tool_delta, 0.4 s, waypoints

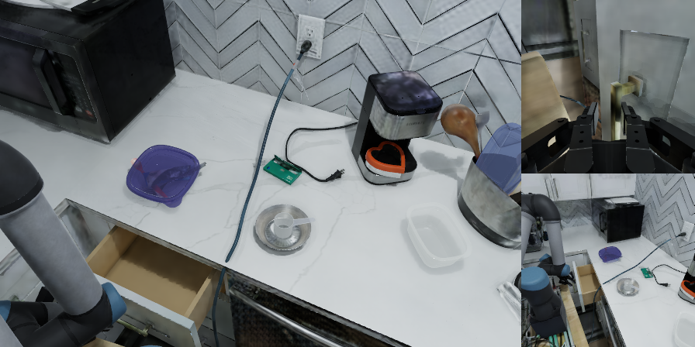R -377 989 416, 45 82 35, 36 -53 77, 26. Camera 838, 0 74 68, 100 0 0

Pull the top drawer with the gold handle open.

R498488489502500499499
